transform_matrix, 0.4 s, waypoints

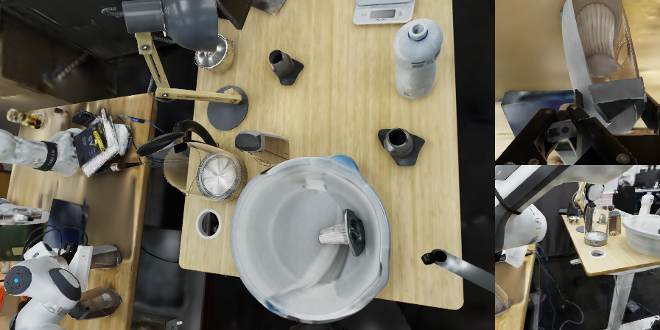R 646 576 59, 25 43 -87, -86 51 1, 57. Camera 295 -407 869, 36 30 -88, -39 -82 -43
matrix: -0.447 -0.859 0.250 0.646 -0.743 0.512 0.430 0.576 -0.497 0.007 -0.867 0.059; gripper: 0.057

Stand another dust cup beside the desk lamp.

matrix: -0.461 -0.849 0.260 0.653 -0.734 0.529 0.427 0.581 -0.500 0.006 -0.866 0.053; gripper: 0.018
